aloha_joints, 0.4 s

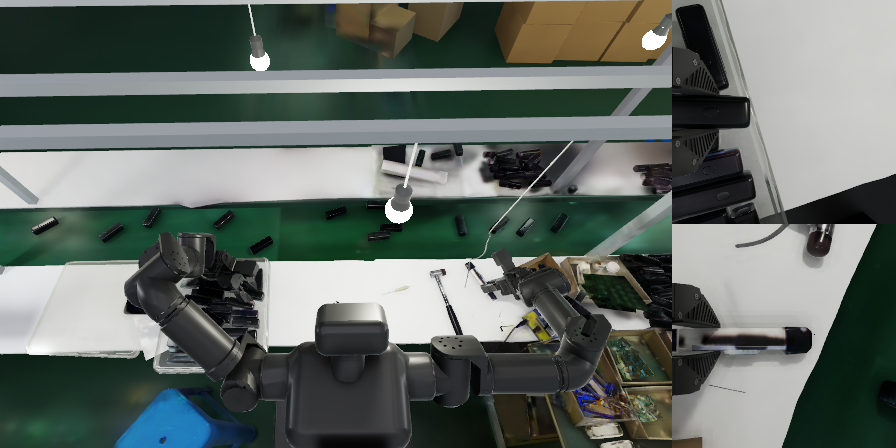R joints -47 -96 74 -94 -65 31 28, 379 -564 25, 31 15 -94, 44 -90 0, 22. L joints 36 142 -12 -105 48 -20 -34, 345 325 85, -7 -27 -96, -97 25 0, 31. Camera -140 30 1341, 52 -1 -85, -2 -100 0
[0.631, 2.472, -0.202, -1.833, 0.831, -0.348, -0.589, 0.29, -0.813, -1.678, 1.292, -1.635, -1.130, 0.540, 0.484, 0.21]

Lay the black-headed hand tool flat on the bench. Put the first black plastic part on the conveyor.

[0.543, 2.490, -0.233, -1.865, 0.857, -0.360, -0.635, 0.14, -0.828, -1.702, 1.271, -1.661, -1.131, 0.571, 0.500, 0.09]
